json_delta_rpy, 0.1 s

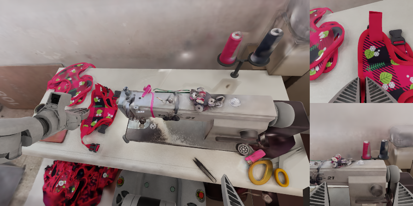R 359 -261 286, 94 0 -35, -1 -100 -2, 119. L 567 308 56, 56 12 -82, -10 -97 -21, 8. Camera 355 -113 594, 44 18 -88, 13 -98 -14

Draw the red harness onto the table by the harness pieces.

{"left": {"position": {"x": -1.1, "y": 8.0, "z": -0.6}, "rotation": {"roll": -0.2, "pitch": 0.0, "yaw": 0.2}, "grip": 0.00}}
